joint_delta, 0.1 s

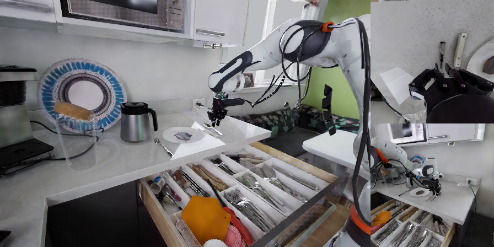R joints -17 40 9 -82 -6 129 -9, 738 -133 42, 10 -1 -99, -2 100 -1, 29. Camera -35 529 382, 82 -48 -32, -49 -87 4

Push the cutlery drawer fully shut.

R457425513411528497465471
